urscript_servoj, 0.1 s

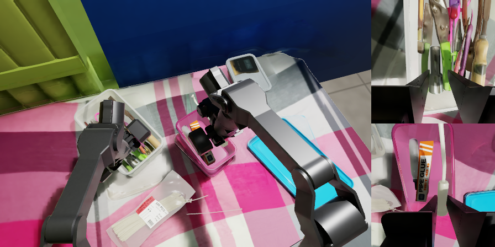R joints 11 109 92 -69 0 -3, 366 -158 116, 6 2 -100, 24 -97 0, 11. L joints -16 116 87 -48 -3 -46, 417 116 60, 23 -2 -97, 49 -86 13, 30. Camera 149 7 771, 40 -12 -91, -28 -96 0
servoj([0.1915, 1.9045, 1.6071, -1.2112, -0.0042, -0.0440]) # right
rq_move(221) # right
servoj([-0.2792, 2.0197, 1.5157, -0.8373, -0.0440, -0.8101]) # left
rq_move(167) # left

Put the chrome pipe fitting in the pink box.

servoj([0.1920, 1.9237, 1.5169, -1.1045, -0.0050, -0.0440]) # right
rq_move(255) # right
rq_move(168) # left
